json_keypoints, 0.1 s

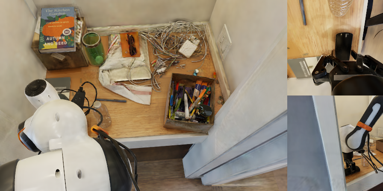R 560 229 21, 0 -1 -100, -100 -1 0, 74. Camera 235 -110 943, 46 1 -89, 1 -100 0
{"arm": {"points": [559.9, 229.2, 141.1, 607.1, 228.9, 21.2, 512.8, 228.2, 21.1]}}

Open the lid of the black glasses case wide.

{"arm": {"points": [559.7, 229.0, 142.0, 605.9, 228.7, 21.8, 512.2, 228.1, 22.3]}}
